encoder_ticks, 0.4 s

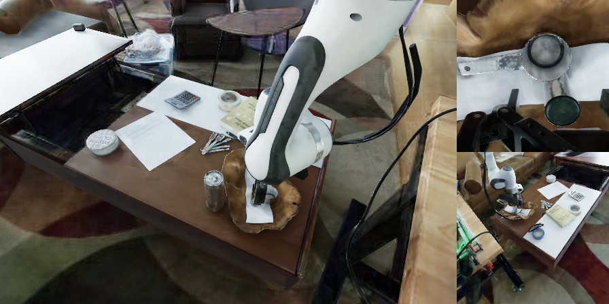R joints 17 67 4 -111 39 177 -49, 458 146 68, -5 9 -99, -45 89 10, 88. Camera 329 501 674, 37 -54 -76, -81 -59 2
2242,2809,2093,787,2496,4059,1494,88

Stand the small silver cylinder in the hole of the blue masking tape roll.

2242,2809,2093,790,2496,4059,1494,34
